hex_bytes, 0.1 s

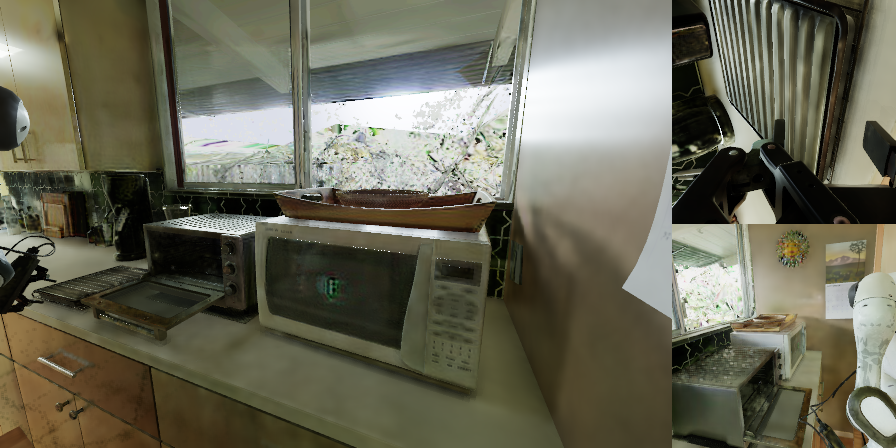R -885 350 771, 0 54 84, -22 82 -53, 60. Camera 422, 0 18 98, 100 0 0

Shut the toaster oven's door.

88181E7CD8138A57F3C68
